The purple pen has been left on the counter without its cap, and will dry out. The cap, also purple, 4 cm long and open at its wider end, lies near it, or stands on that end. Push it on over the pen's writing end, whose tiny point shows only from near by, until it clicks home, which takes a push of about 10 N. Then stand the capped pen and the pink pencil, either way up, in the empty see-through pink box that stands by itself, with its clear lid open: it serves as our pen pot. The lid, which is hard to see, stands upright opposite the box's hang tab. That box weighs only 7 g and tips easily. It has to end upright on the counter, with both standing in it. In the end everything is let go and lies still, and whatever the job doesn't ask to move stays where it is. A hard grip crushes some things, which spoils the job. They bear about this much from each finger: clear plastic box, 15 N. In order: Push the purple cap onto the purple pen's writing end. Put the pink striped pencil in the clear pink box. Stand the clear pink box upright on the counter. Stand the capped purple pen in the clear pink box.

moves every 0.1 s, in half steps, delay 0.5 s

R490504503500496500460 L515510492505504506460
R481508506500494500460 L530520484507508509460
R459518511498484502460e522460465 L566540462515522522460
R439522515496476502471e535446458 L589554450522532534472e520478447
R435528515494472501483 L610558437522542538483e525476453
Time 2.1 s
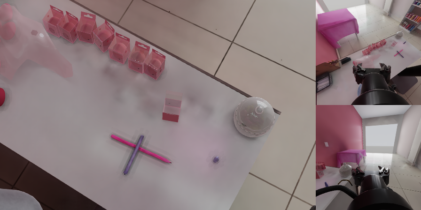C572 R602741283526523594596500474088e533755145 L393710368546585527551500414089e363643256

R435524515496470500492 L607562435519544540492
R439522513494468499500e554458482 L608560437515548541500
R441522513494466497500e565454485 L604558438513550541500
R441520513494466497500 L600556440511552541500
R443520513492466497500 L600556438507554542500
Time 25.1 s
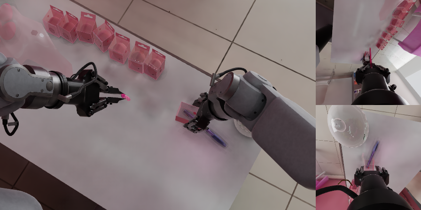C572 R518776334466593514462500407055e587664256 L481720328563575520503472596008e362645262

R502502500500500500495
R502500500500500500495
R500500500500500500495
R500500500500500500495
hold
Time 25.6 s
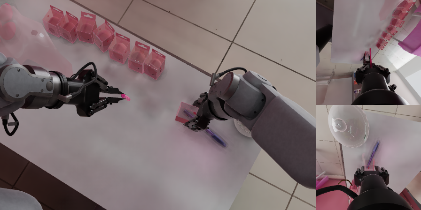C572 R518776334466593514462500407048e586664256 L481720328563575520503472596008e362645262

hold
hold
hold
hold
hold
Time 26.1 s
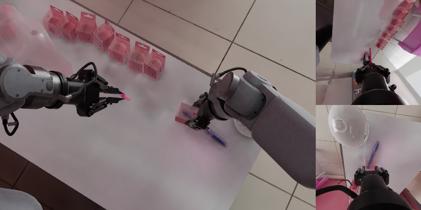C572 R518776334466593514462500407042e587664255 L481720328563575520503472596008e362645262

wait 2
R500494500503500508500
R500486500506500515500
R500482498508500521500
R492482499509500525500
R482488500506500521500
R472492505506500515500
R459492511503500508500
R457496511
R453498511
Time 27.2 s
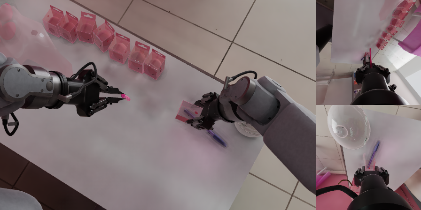C572 R518773335452586520462500407042e591667251 L481720328563575520503472596008e362645262

R459500511
R471500509
R479500506500500498500
R490502503
R492500501
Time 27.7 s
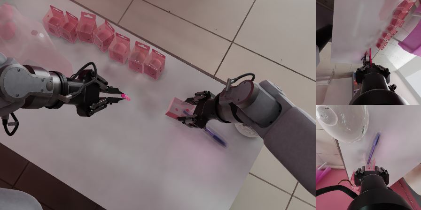C572 R510772337448583521462500408042e592670252 L481720328563575520503472596008e362645262

hold
hold
hold
hold
hold
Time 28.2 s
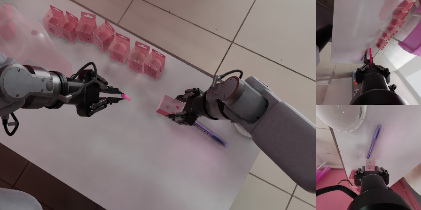C572 R506772339449583521462500408042e590670255 L481720328563575520503472596008e362645262

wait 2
R500476500
R500454500
R498438502491524509500
R498442500480550518500
R500458496476558523500
R496472496475558525500
R495486494473558527500e515500474
R495488494473556529500e509490477
R504492496473556529500
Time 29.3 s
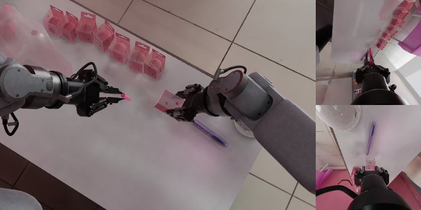C572 R506762339448582524446490417042e592668251 L481720328563575520503472596008e362645262

R504494498473558529500
R498496496470558534500
R493496495470558538500
R500500496469562542500
R497500492465562544500
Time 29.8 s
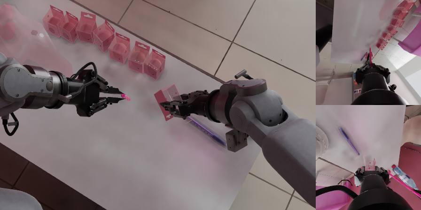C572 R505757340444575535419456462042e597670244 L481720328563575520503472596008e362645262

R497502494463560548500
R496502496465558550500e522562467
R500508496464558552500e522572465
R495508494462556555500
R496510496462554557500
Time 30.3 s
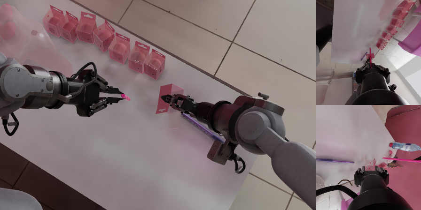C572 R505756339441566547436427523042e601676237 L481720328563575520503472596008e362645262

R496510496464554556500
R497514494462552559500
R495514494463548561500e504582463
R500520498463546563500e500588462 L509498507498498502493
R498522496463546565500 L520498514496496504493
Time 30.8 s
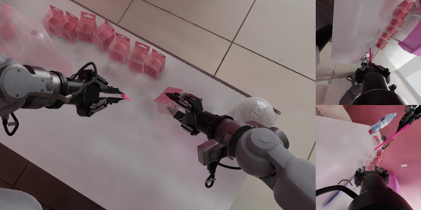C572 R505758339440553560507429570042e606693228 L481720328563575520503472596008e362645263

R500534496465540562500 L544494529489494509493
R498542496469536560500 L563490541481492512493
R504544500482522532500 L581484555474494515493e638390595
R504540498493506509500 L588482563468494516493e676378581
R502526502e494520497 L593486572464500516493
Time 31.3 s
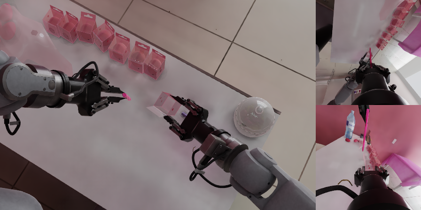C572 R504762339441542569563471572042e606708222 L483720329561576520502473596008e367641268

R502524500e495520494 L595490572459504515493
R502516500 L577504560463508508493e654486595
R502512500 L558518546470512503493e627504576
R500506500 L521528528484506504493
R500504500 L506528515
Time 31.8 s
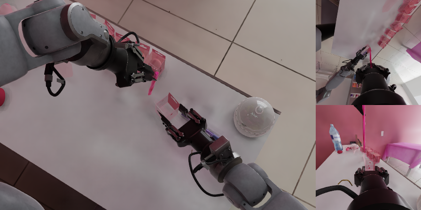C572 R503771338441536572578500563042e605718218 L504716341550587497500503600008e396624291

L500514502
L500506498
hold
hold
L495514494502498500493
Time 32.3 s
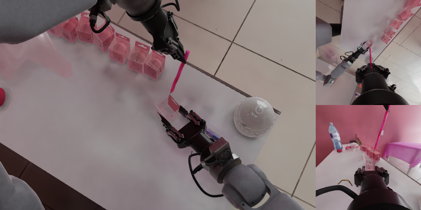C572 R504772338442536572578500563042e604720218 L514719349546586479506520598008e419622306

R500504500 L489528489504496498493
R500504500 L482550482
R500504500 L482566480
R500504498 L484570480e499508510
R500506498 L484568480e505506511
R500506498 L487560489498496502493
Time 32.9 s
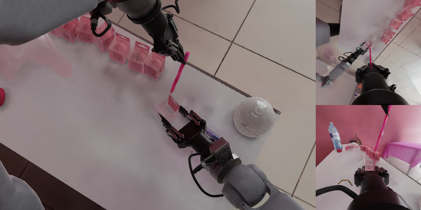C572 R504773338442536573578500563042e604720218 L513724348548586482504518598008e418623307

R500504498 L489556493496490502493
R502504498 L494540497496490502493
R502504498 L494530497496492502493
R500504500 L498518500498494502493
R500504500 L496514500
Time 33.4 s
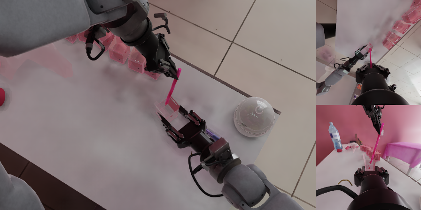C572 R503773338441536573578500563042e604721218 L510738345548586482503519598008e416625308

R502504498 L498508500498498500533
R502504498 L498504500498500500533
L498502500500500500527
L498500502500500500509
L498498502
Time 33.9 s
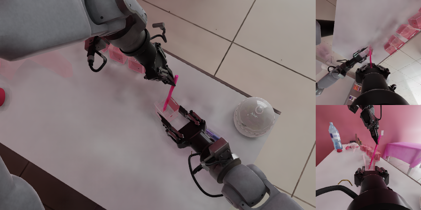C572 R503773338441536573578500563042e604721218 L509745345548586484497520598008e417626311

L498496502
L496496502
L496494502
L489480507
L479468510
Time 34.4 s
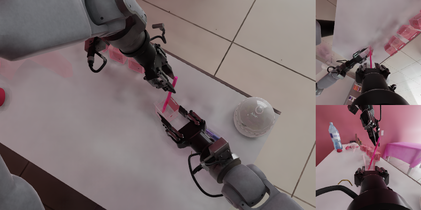C572 R503773338441536573578500563042e604721218 L509745344548586483497521598040e417627311

L451452532e470484467
L425442547504498498500e459486462
L405446567506498497500
L397456572
L403464569
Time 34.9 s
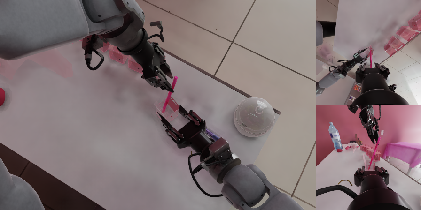C572 R503773338441536573578500563042e604721218 L506742345547586482497522598040e414626309

L413466564500496500500
L441474545
L465482530e504498498
L487490512e510494497
L495496507
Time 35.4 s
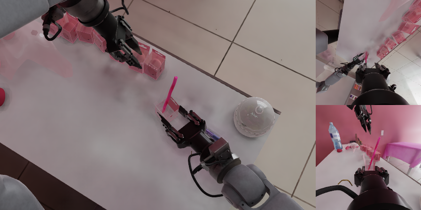C572 R503773338441536573578500563042e604721218 L484731358548586483498521598040e406625304

hold
hold
hold
hold
hold
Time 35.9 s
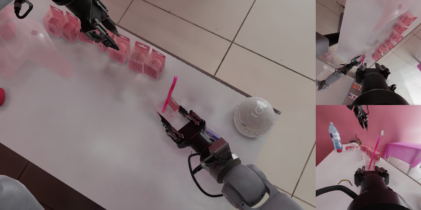C572 R503773338441536573578500563042e604721218 L475727364548586483496521598040e404626304

hold
R500504500500500498519
R500504500500500498519
R500492504502500500514
R500490504
R500492504
R500494502
R500496502
R500494498
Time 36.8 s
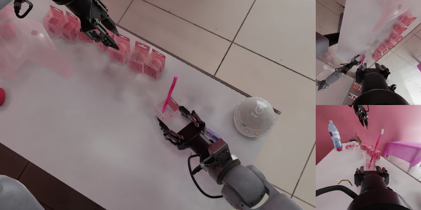C572 R504775337442538572578500563060e604721218 L475727365548586484496521598040e404626304

R502494496
R512488485
R521486475
R532478464
R535472456
